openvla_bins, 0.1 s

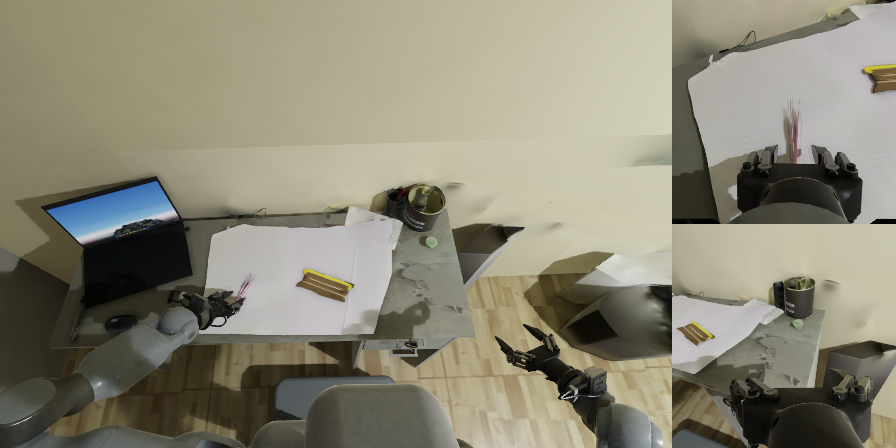R 462 285 948, -31 -36 88, 93 -30 21, 89. L -330 242 1203, 28 -12 95, 90 38 -22, 50. Camera 1194, 0 -49 -87

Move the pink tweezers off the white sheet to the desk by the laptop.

128 128 128 128 128 128 255 128 128 129 128 128 128 142
